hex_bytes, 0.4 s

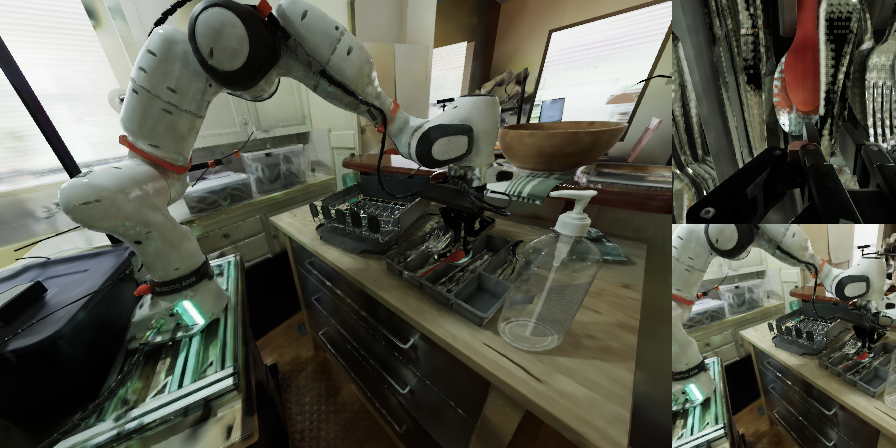R 309 330 511, 8 100 4, -49 0 87, 20. Camera 383, -5 43 90, 99 11 0

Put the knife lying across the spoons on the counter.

8067FB7FB800800800C99
